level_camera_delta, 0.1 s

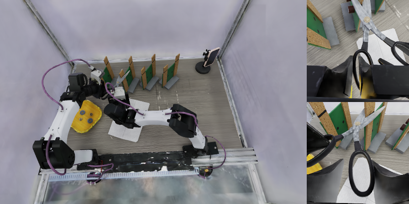R -210 794 445, -20 21 96, 98 8 18, 52. L -289 775 481, 49 58 66, 83 -6 -56, 10. Camera 977, -2 89 46, 100 2 0

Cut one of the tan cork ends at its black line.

R481486490500497504499 L501501499499501499490
